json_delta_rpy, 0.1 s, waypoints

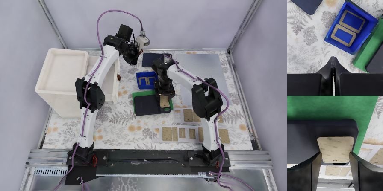R 315 -93 61, 3 0 -100, 13 -99 0, 51. L 479 66 187, 36 -49 -79, -82 -57 -1, 0. Camera -182 7 951, 51 2 -86, 1 -100 -1

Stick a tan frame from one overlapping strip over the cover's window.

{"right": {"position": {"x": -0.1, "y": 0.1, "z": -8.1}, "rotation": {"roll": 0.2, "pitch": 0.0, "yaw": -0.1}, "grip": 0.52}, "left": {"position": {"x": 0.7, "y": -0.3, "z": 0.9}, "rotation": {"roll": -0.3, "pitch": -0.8, "yaw": 0.2}}}
